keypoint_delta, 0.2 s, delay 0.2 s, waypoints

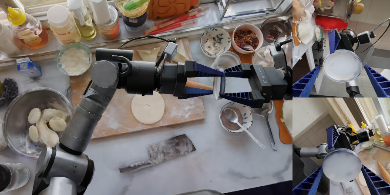R 192 688 194, -100 1 4, 3 58 82, 84. L 178 690 196, 100 0 -3, 0 -98 17, 102. Camera 1013, 0 97 22, 100 0 0

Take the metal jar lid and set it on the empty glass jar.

R499500500502523534499475467 L449483502501494501501503499
